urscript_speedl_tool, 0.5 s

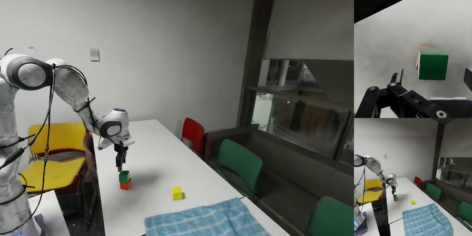R -289 608 920, -2 100 0, -5 0 100, 88. Camera 749, 1 31 95, 100 -4 0

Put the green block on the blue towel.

speedl(in_tool([-0.001, 0.000, 0.001, 0.00, 0.00, 0.00]), a=5)
rq_move(0)
